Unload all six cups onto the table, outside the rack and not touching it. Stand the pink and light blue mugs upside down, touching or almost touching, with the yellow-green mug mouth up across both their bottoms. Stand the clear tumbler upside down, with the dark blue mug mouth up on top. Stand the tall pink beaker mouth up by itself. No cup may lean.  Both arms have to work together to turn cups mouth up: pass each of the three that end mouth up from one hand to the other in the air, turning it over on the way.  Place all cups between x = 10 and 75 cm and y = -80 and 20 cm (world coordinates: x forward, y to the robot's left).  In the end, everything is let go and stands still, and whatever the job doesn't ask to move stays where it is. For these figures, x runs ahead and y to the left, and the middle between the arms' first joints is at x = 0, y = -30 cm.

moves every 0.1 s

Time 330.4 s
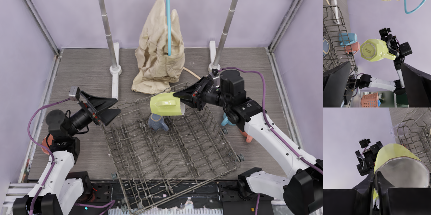C561 R511672361421536550525593473006 L456680355575496566504401489088

R573525501487508453494 L480518470486508496500
R577533500485509450494 L494519479485508495500
R580538501483509449494 L502519487485506494500
R582540501481509448494 L502518494485503493500
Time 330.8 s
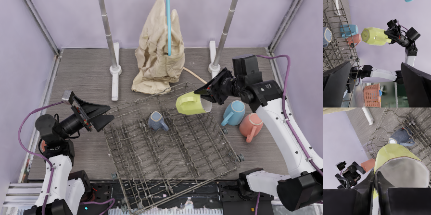C561 R530675363450569552554572457006 L453681349579497561505401489088

R585536500481509448494 L500517498485500493500
R587531500481509448494 L499516500486499493500
R588526500482509448494 L498512501487498494500
R590524500481509448494 L498508501490498495500
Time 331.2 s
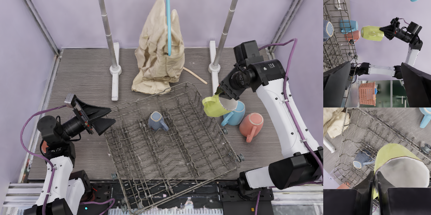C561 R550681366490589544572537441006 L453684348580500560502400497088

R584521498482508453494 L499503501494499497500
R578517497483507456494 L499502502497499498500
R559511494486504468494 L499500502
R542505492489500477494
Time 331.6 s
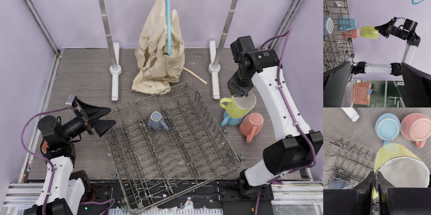C561 R565686368522591534573508432006 L453685348580501560499400503088

R529501491491498485494 L500498500
R524500491492497488494
R521500491492497490494
R520501492492497490494
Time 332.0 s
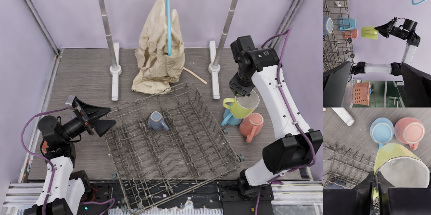C561 R568686368527591533572503431006 L453685348580501560499400503088

R518502492493497491494
R513503493494497493494
R507502494496497496494
R503501496497498498494
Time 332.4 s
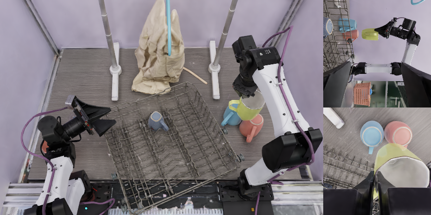C561 R572686366532590529574495433006 L453684348580500561499400501088

hold
hold
hold
R499499502
